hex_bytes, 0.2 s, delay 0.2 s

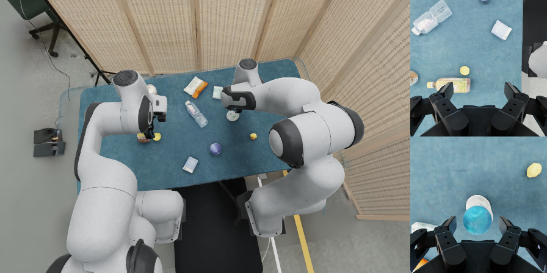R 166 993 552, 0 100 0, 5 0 -100, 70. L -222 810 349, 0 100 -2, 5 -2 -100, 85. Camera 1114, 0 94 35, 100 0 0

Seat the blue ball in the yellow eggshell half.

7FA8098348008008002D3800800800800800800004
